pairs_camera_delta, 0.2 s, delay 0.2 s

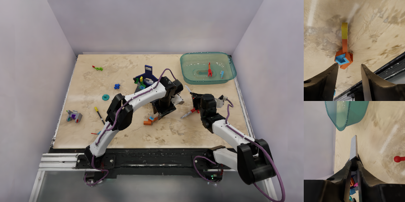R 241 -34 968, 9 -56 82, 19 82 54, 13. L 34 79 963, 0 56 83, 50 72 -48, 42. Camera 954, 0 -48 -87

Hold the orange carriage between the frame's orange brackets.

R: grip=-13 | L: position x=-2 y=+10 z=+30 rotation rx=+0.2 ry=+1.5 rz=+3.0 grip=-8
